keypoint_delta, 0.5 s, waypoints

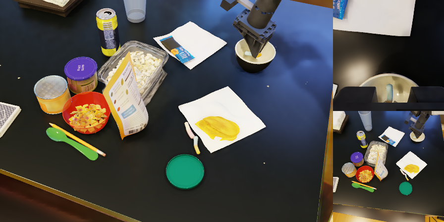R 258 657 773, -19 97 13, 64 2 77, 10. Camera 712, 0 76 65, 100 0 0

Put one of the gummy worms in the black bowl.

R491516498509500508495499493
